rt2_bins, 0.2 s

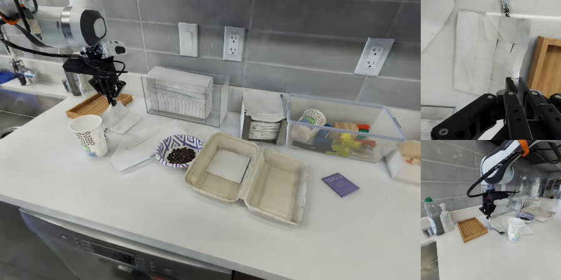R 647 183 71, -1 1 -100, -6 100 1, 9. Camera 37 -372 495, 75 22 -62, 30 -95 2

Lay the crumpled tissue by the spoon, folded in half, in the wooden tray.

0 140 144 132 127 128 118 254
